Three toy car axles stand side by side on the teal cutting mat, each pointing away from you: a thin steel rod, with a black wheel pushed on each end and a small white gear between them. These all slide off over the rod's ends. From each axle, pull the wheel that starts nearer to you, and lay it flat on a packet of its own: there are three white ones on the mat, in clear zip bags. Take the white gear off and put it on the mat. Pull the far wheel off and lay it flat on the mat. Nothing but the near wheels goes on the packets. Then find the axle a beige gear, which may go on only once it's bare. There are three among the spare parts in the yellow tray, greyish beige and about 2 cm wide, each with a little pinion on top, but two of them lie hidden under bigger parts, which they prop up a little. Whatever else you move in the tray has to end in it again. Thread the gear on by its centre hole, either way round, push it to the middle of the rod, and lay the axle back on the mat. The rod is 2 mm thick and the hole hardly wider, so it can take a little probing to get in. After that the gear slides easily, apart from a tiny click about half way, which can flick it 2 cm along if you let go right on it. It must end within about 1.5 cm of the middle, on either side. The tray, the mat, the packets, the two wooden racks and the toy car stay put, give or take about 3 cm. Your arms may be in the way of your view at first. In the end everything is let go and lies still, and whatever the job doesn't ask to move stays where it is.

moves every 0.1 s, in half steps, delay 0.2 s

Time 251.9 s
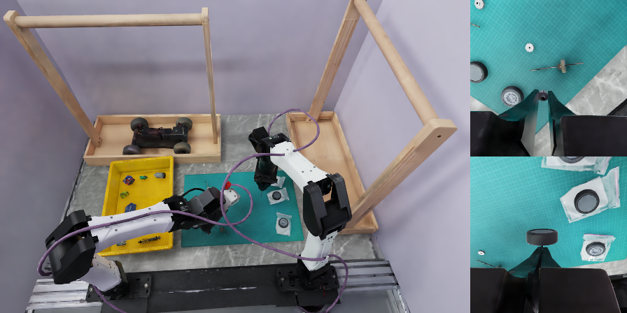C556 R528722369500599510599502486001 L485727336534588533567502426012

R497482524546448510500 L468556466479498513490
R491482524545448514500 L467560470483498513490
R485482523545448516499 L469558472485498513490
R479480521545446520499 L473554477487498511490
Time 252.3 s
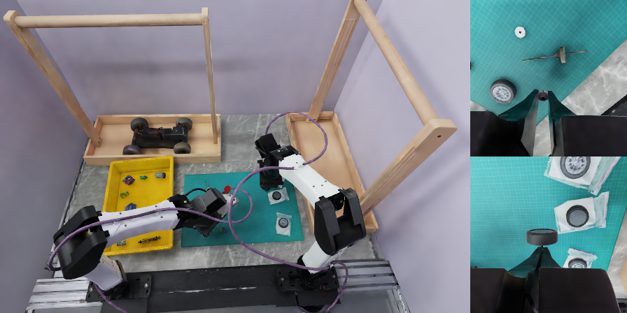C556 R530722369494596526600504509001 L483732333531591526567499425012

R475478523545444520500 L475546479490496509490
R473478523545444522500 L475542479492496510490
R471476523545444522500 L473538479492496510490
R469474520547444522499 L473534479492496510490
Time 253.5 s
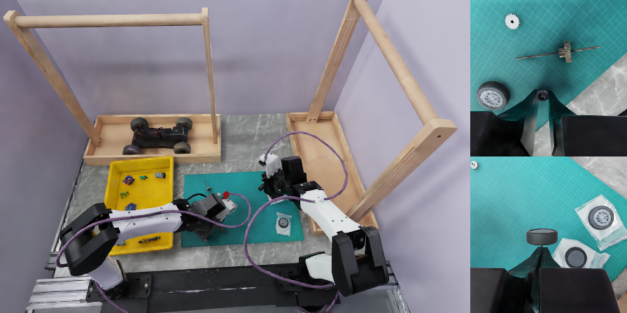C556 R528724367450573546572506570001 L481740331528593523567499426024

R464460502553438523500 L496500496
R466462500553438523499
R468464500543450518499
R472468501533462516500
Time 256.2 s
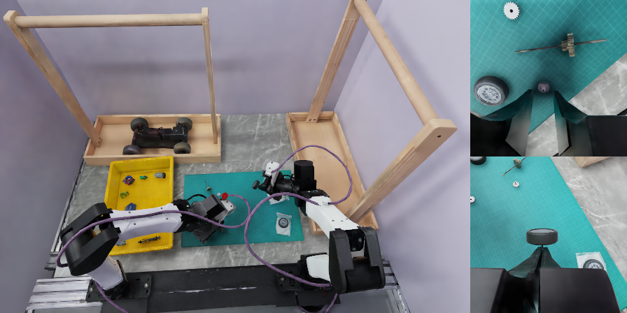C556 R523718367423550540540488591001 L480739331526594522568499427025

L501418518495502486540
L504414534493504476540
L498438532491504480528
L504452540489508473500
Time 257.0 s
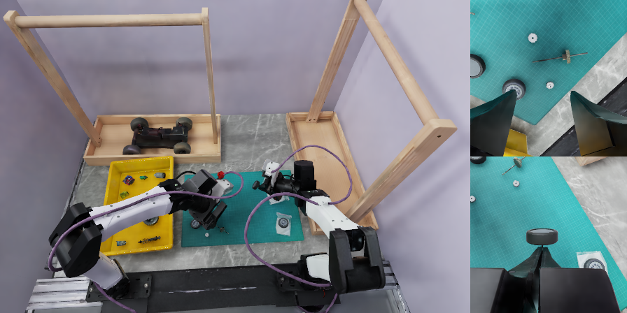C556 R523719367423550540540488591001 L482722343544588518567481429065

R469486514 L547454566487520443500
R459480518 L549450569489520441500
R459472526 L547446570489520439500
R458462534506504504500 L544442572491520439500
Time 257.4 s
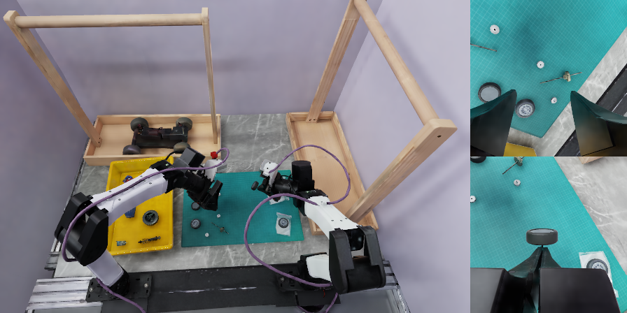C556 R521720366424552539540490591001 L486717355563577510560461430065

R456454540510504504500 L544438572491520437500
R456454540510504504500 L543438570491518437500
R456454540510502504500 L541436568491518437500
R466458534510502504499 L532448542492516452500
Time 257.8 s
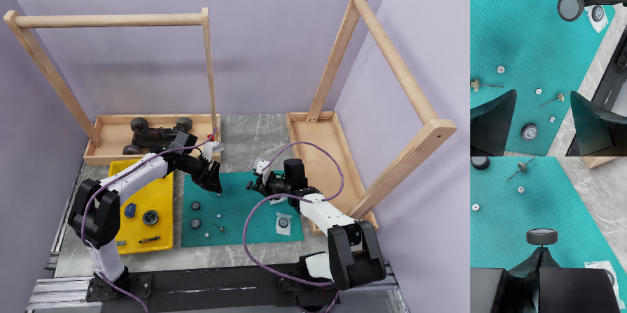C556 R516719367424553538540491591001 L490710369580559504545443431065

R476462531510502504500 L536454534492514456500
R483466525508502504500 L541460526492514458500
R485468523508502504500 L544462532492512458500
R485468521510500504500 L531472526496510468500
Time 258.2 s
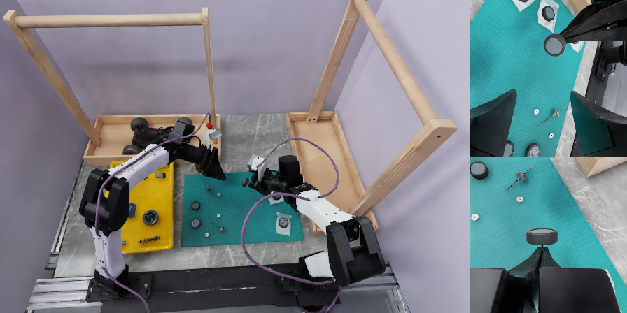C556 R514718369425554539540491591001 L494706376589545499532434432065

R485470519508500504500 L525480511497508476500
R485472517508500504500 L524482501501506482500
R489480513506500504500 L524486497503506484500
R496490506 L524494493501506488500
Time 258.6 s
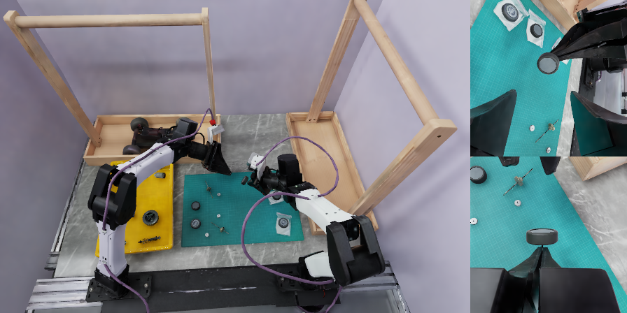C556 R512715371425552540541490591001 L500705379594533496523428434065

L525504489499506490500
L525512485496508492500
L523516483496506494500
L519518483496506494500
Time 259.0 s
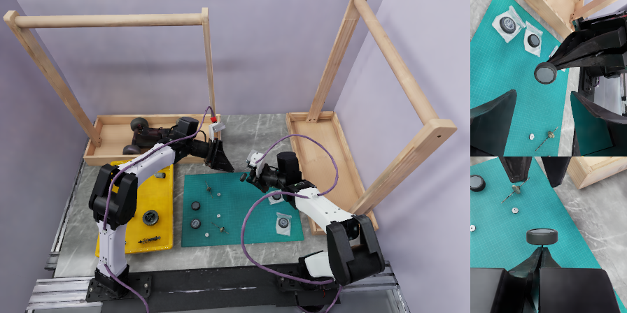C556 R511714372424550541541489590001 L503703381595530497520429433065

L513514485496506494500
L507516486496506496500
L501518486496504498500
L501518486496504498500
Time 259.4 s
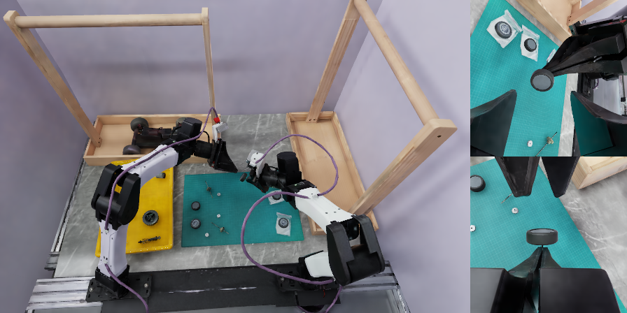C556 R511714372424550541541488590001 L505703380596529497519429432065

L501516486496506498500
L501516486496506498500
L499516486496506498500
L501512488
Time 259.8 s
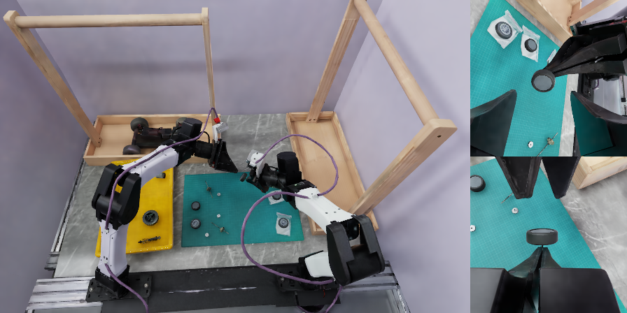C556 R511714372424550541541488590001 L505704380596528496518428433065

L500506492
L502498496
L500496498
hold
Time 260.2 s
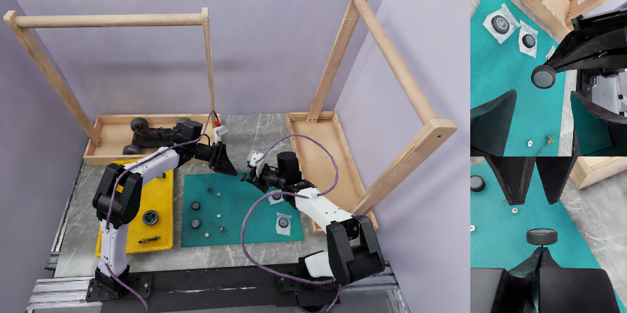C556 R511714372424550541541488590001 L505706378596528494517427433065

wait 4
L506504498
L514510495
L522516491
L529518489498498500500
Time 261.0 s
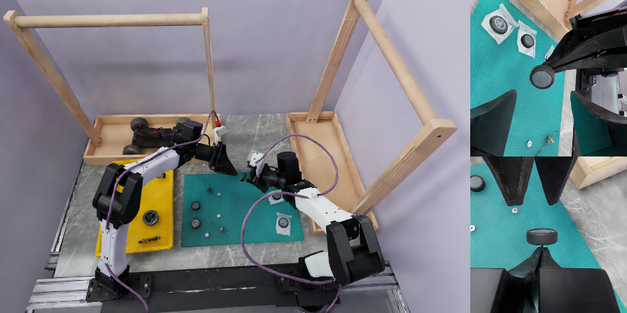C556 R511714372424550541541489590001 L505706378596527493516427433065

L526518497
L522518503
L518520509500494502500
L516520509502494502500
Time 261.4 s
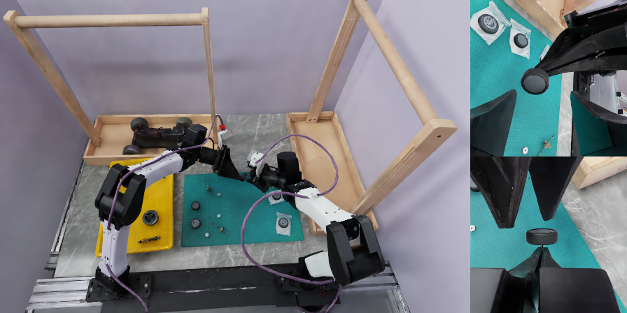C556 R511714372424550541541489590001 L509707375596526490513426434065

L516520509502492502500
L518520507502492504500
L516518509502492504500
L515516511502492504500
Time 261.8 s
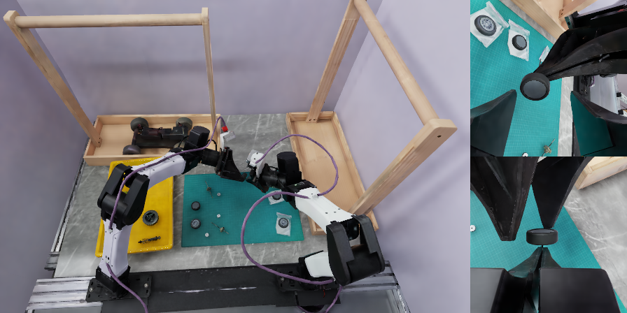C556 R511714372424550541541489590001 L511709374596525490512426434065

L509514512502492504500
L507512514500492504500
L503512514500492504500
L503512514500492504500
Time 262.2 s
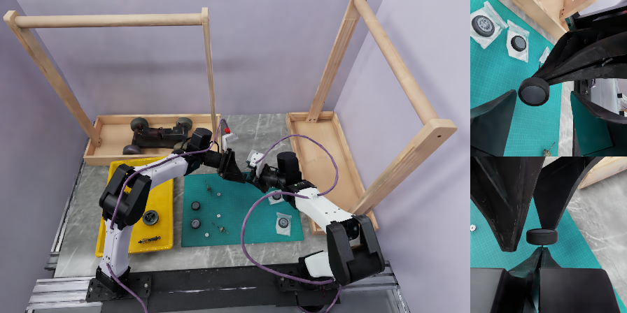C556 R511714372424550541541489590001 L513709373596525490513426433065

L503510514502492502500
L503510514502492502500
L501508512502494502500
L502508508
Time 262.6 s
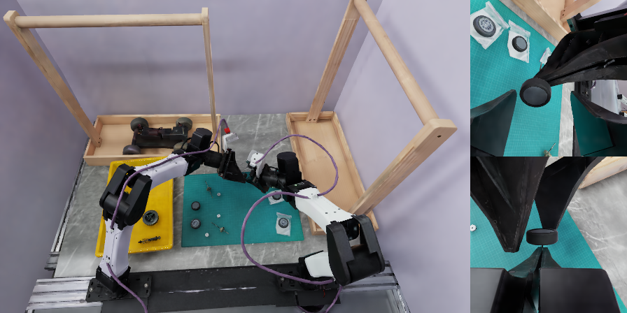C556 R511714372424550541541489590001 L513710374596526491513426434065

L500504504500498502460
L500502502500500502460
L500498500500500500465
L500496498500500500485
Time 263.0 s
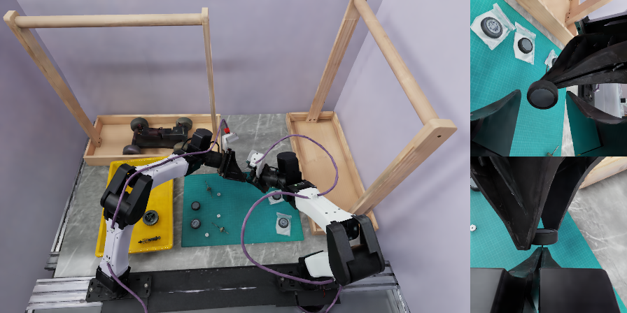C556 R511714372424550541541489590001 L513711375596527494516427434034

L500496498500500500485
L500496498500500500485
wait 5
R500502500500500500519
R500500500500500500519
R500500500500500500517
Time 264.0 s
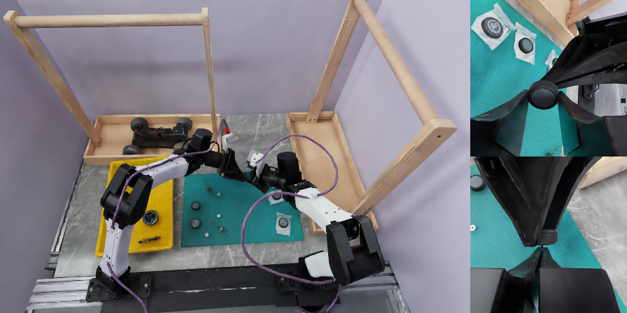C556 R511714372424550541541489590002 L513711375596527494516427434034

hold
hold
hold
hold
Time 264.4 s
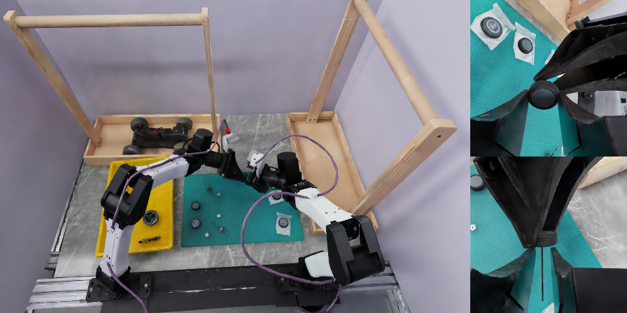C556 R511714371424550541541489591019 L514711375596527494516427434034

R504502500502500504500
R508506498506498508500
R516510495509498516500
R522508495515496525500
R520498499519496529500
R512486501521494529500
R504480504521492527500
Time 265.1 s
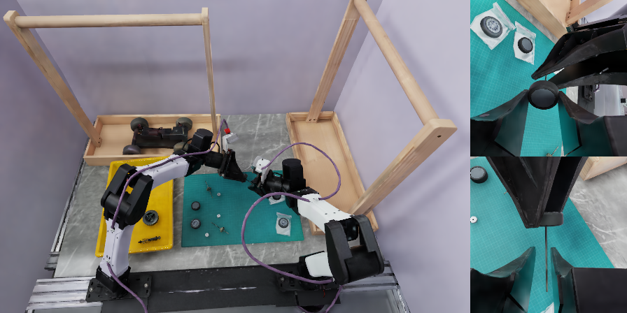C556 R516720368421545541542492590019 L513711375596527494516427434034

R500480506517494521500
R502486506513494519500
R504490504511496517500
R508496502509496516500
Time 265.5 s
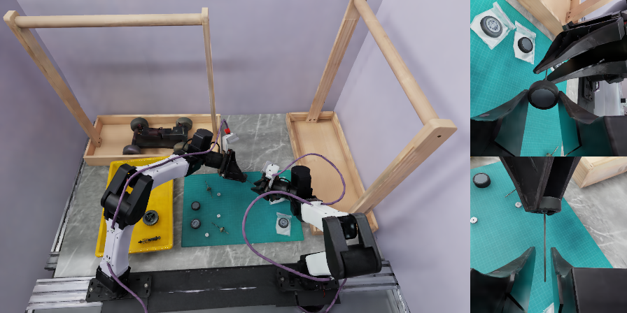C556 R517719368416533542541489591019 L513711375596527494516427434034

R510500499509498518500
R504494500507498514500
R500490502507498510500
R496482506508498506500
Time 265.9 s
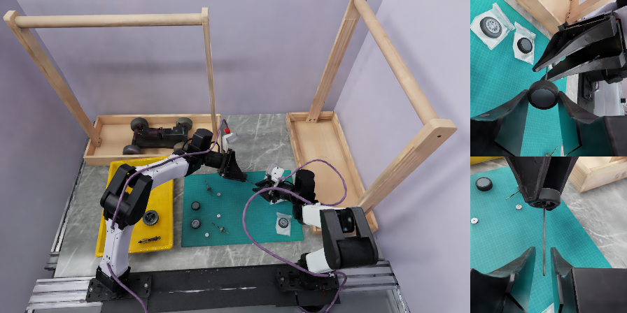C556 R519721367413526542541490591019 L513711375596527494516427434034

R498488506
R500496504
hold
hold
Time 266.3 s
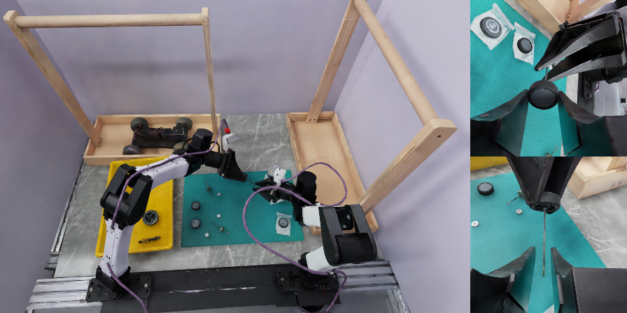C556 R519718368412523542540487591019 L513711375596527494516427434034

hold
hold
hold
hold
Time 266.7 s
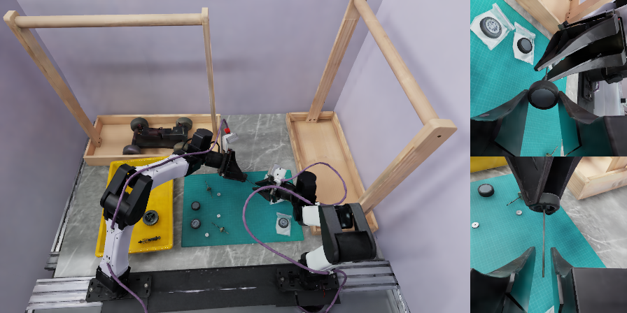C556 R519718368412522542541488591019 L513711375596527494516427434034

R502500500
R502500498
R504498496
R504496492
R502498492
R500498492
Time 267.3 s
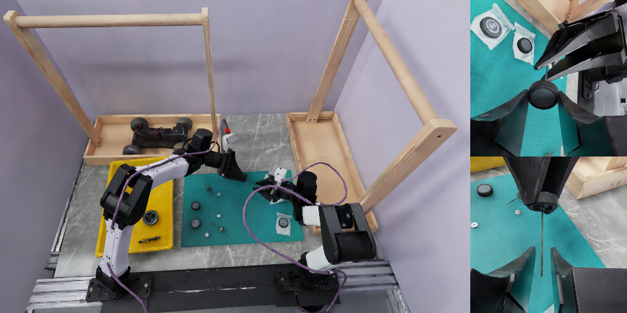C556 R519718368412522543541488590019 L513711375596527494516427434034

R498496492
R500496494
R500496494
R500496494
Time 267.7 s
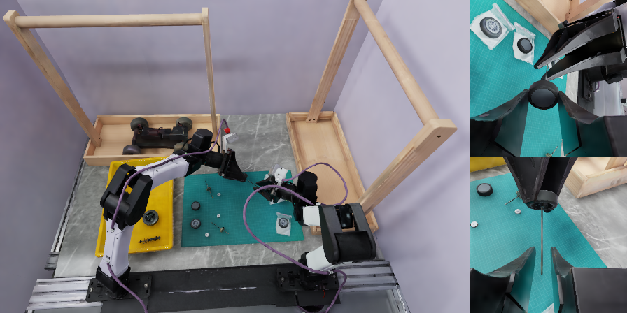C556 R519718368412522543541489590019 L513711375596527494516427434034

R500498496500498500480
R500502498500500498480
R500502500500500498488
hold
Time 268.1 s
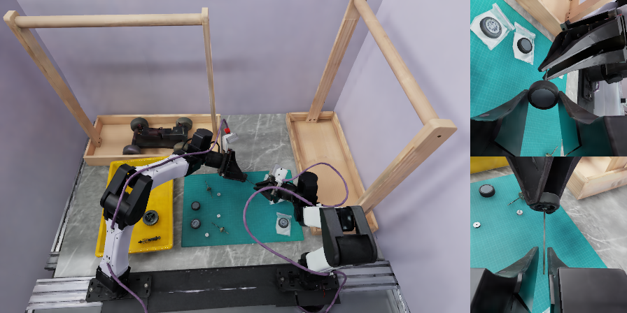C556 R520718367412522542541489591001 L513711375596527493516427434034

hold
hold
hold
hold
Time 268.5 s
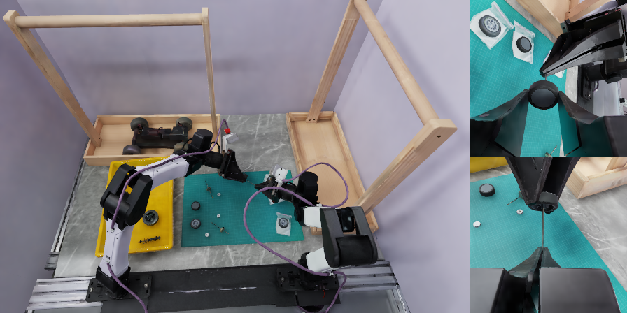C556 R520718367412522542541489591001 L513711374596527493516426434034

R506504500
R512508497
R518512493
R521516489
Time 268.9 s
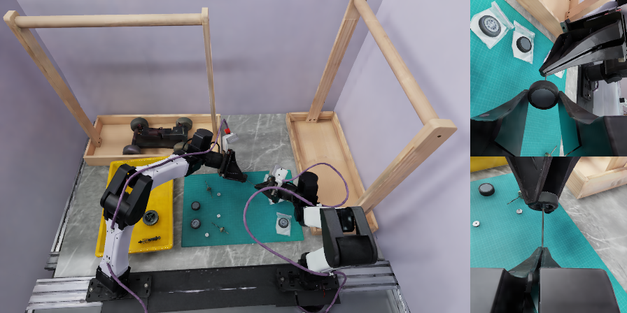C556 R520718367412523543541488590001 L513711374596527493516426434034

R521514489
R512510493
R508508492
R508508490
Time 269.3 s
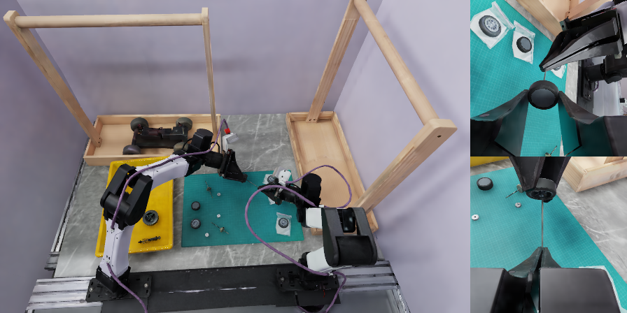C556 R523720367413523544542489590001 L513711374596527493516426434034

R513512489
R513512489
R508510490
R503508490
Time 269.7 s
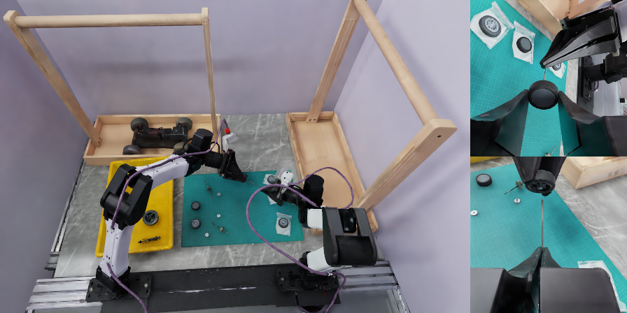C556 R525721366413523544542488590001 L513711374596527493516427434034

R500508492
R498508494
R498506494
R498506496
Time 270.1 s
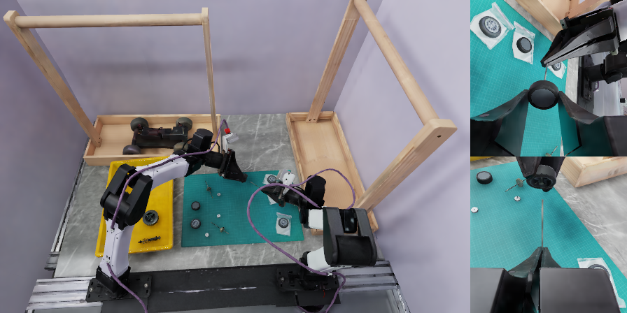C556 R526721365413523544542487590001 L513711375596527493516427434034

R498506496
R498506496
R498504498
hold
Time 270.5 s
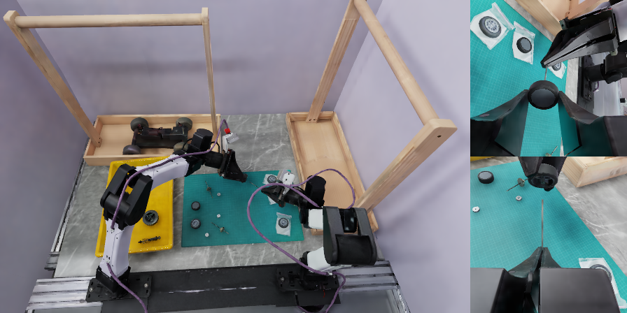C556 R526722365412523543541489590001 L513711375596527493516427434034

hold
R500496502
R500496502
hold
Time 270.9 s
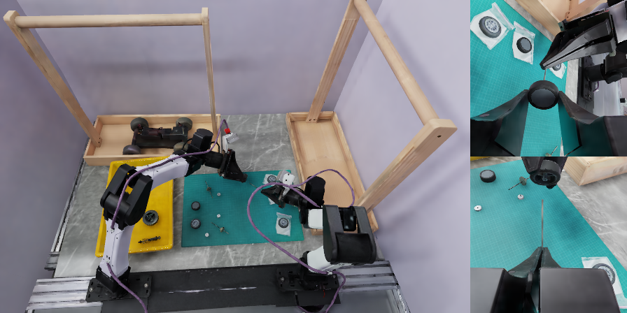C556 R526722365412523542541489591001 L513711375596527493516427434034

hold
hold
hold
L484494505
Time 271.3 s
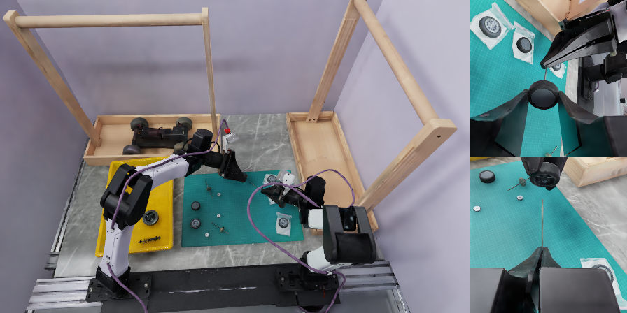C556 R526722365412523542541488591001 L513711375596527493516427434034

L469488510500500504490
L441490513501494516490
L415494514502488530490
L411498510506484540490
L418510506510482547490
L424528500507480552490
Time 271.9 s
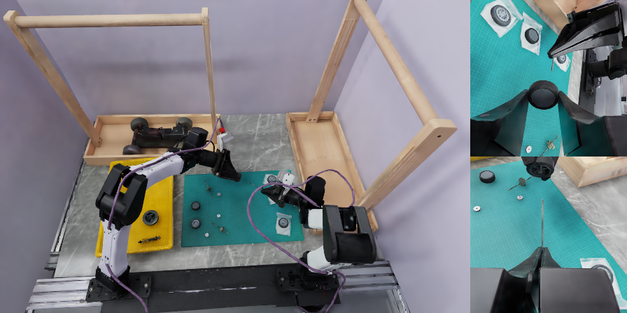C556 R526722365412523542541488591001 L506711376594533496523428435034

L424544498505480556490
L420550500503478558490
L416548500503478558490
L414546500505476558490
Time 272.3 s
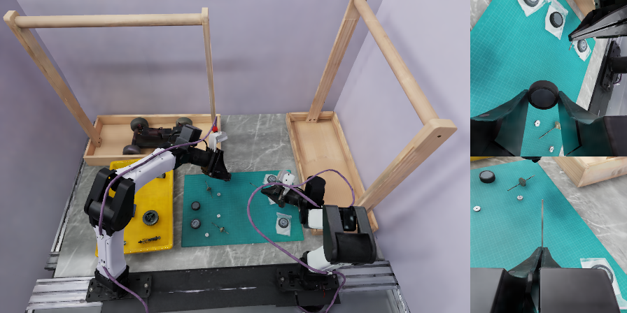C556 R526722365412523542541488591001 L497713376585552505542437435034

L412542498505476558490
L412544496505476558490
L410550489503478560490
L409556483501478562490
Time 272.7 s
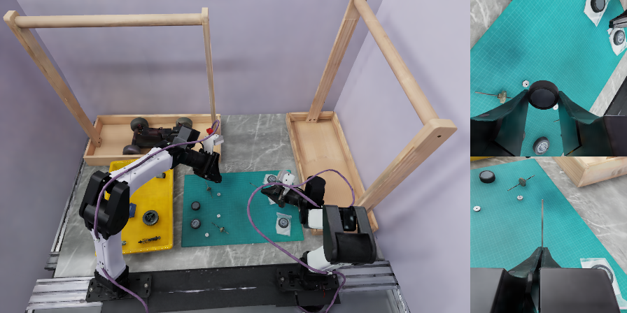C556 R526722365412523542541488591001 L487717378568571518565454439034

L407560479499478562490
L407558477499478562490
L407554479499478562490
L415556484499478556490
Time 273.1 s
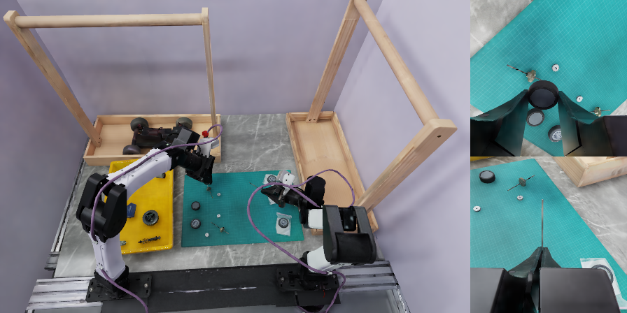C556 R526722365412523542541488591001 L477724377547585526579473445034

L425556484500482548490
L441550483496486536490
L453550482495488528490
L465548486495490522490
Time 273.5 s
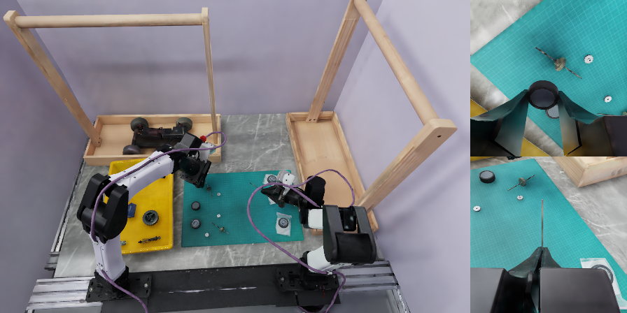C556 R526722365412523542541488591001 L469729377528591530586490450034

L471548485495492518490
L477548489495494514490
L480546491495496512490
L482544493495496512490
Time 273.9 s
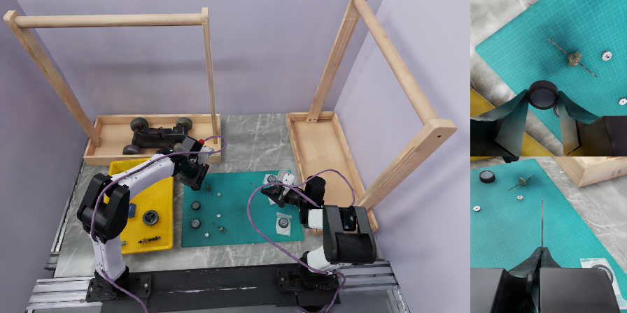C556 R526722365412523542541488591001 L466732376523592531588494452034

L482546493495496512490
L482550491493496512490
L483552489493496512490
L483552489493496512490
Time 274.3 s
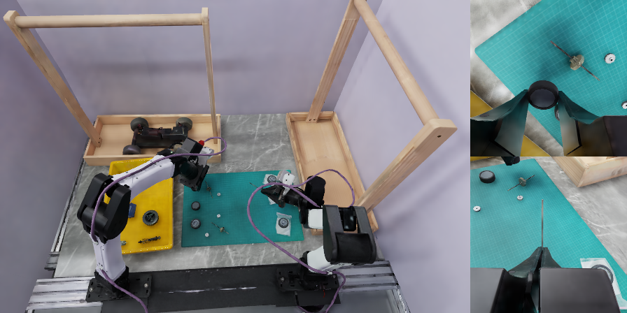C556 R526722365412523542541488591001 L466733376523592532588495452034

L483544489493496512490
L483540489493496512490
L485536489493496512490
L485536487493496512490
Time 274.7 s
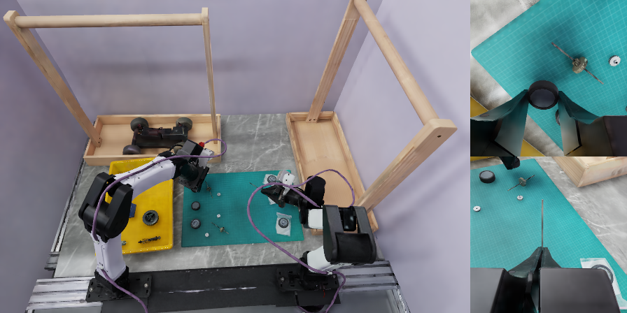C556 R526722365412523542541488591001 L466735376523592532588495452034

L483536487493496512490
L483536487491496512490
L483532487492496510517
L488520491494498506517
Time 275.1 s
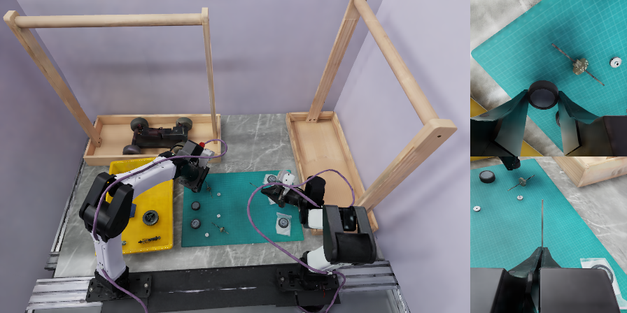C556 R526722365412523542541488591001 L466737376521593531588496453034

L492506494498498504515
L496498496
L496498496
L498498496
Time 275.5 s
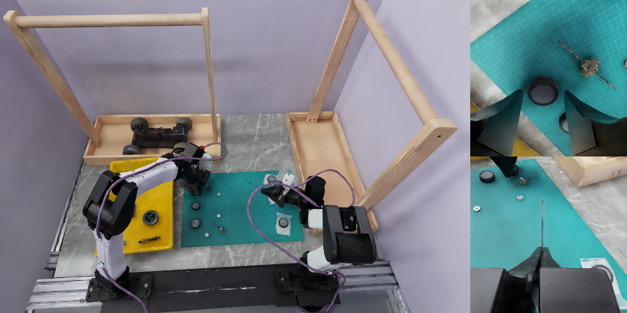C556 R526722365412523542541488591001 L464740375518594530589498454050

L500498496
L500496498
L500496498
L500496498
L500496498
L502496500
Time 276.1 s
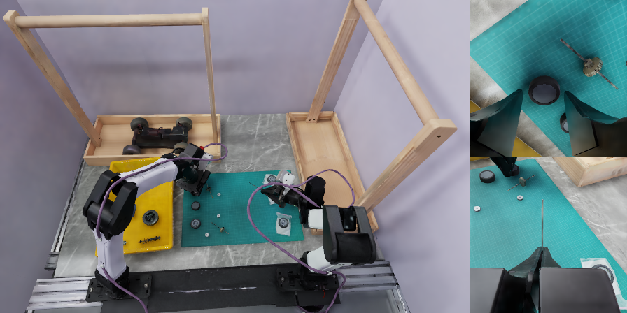C556 R526722365412523542541488591001 L464740375517594529589498454050

L502496500
L502496502
L502496502
L502496502
L502496502
L502496502
L502496502
L502496502
L502496502
L502496502
L502496502
L500496502
L502496502
L502496502
L502496502
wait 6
R492500498 L500486502
R482500495 L500476502
R466500490 L500452502
R453498486 L502432506
R447494487 L490416501500498498520
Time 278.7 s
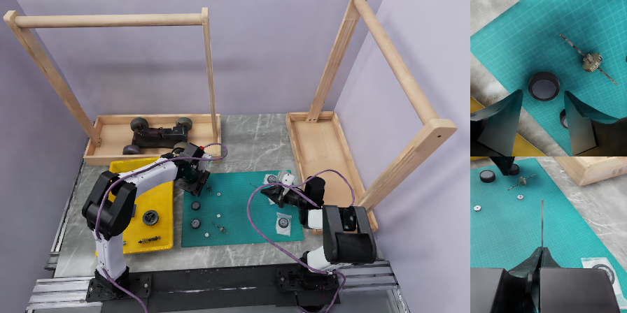C556 R524722364412523542540489591001 L464738374517594529589498454050

R450490493504506502500 L474412493498494500520
R468486502506508502500 L471436487496494502515
R484486509506508502500 L447456477492490504500
R497488514504508502499 L427474474490484503500
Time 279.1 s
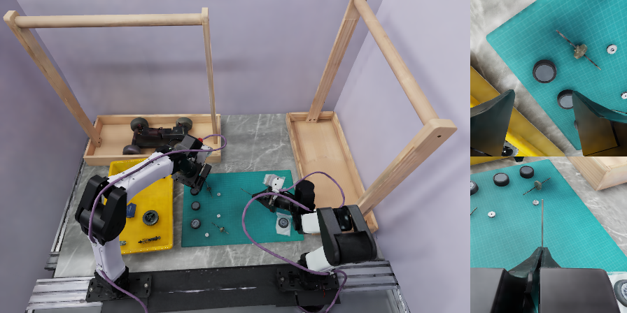C556 R517724360411525539538490592001 L464726375518593531589498454069

R499488512504508502499 L413480470488480503500
R498490508504504502499 L404490463486478503500
R498490508 L402504453484480505500
R496490504 L404514451482480505500
